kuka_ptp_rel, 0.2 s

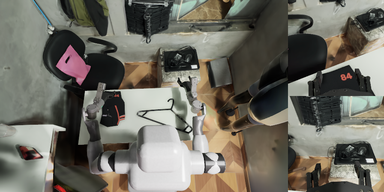R joints 0 9 0 -100 8 27 7, 567 -214 145, 94 17 -29, 17 -98 -2, 72. L joints 7 25 -18 -115 -9 56 -33, 468 328 140, 78 -22 -59, -26 -97 2, 72. Camera 15 54 1277, 34 2 -94, 1 -100 -2

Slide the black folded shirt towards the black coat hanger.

R: PTP_REL {A1 -0.61, A2 -1.00, A3 0.20, A4 -2.58, A5 0.63, A6 5.37, A7 -1.26}
R: GRIP(32.9)
L: PTP_REL {A1 -0.03, A2 -0.72, A3 2.14, A4 -1.29, A5 2.23, A6 0.95, A7 2.83}
L: GRIP(32.3)
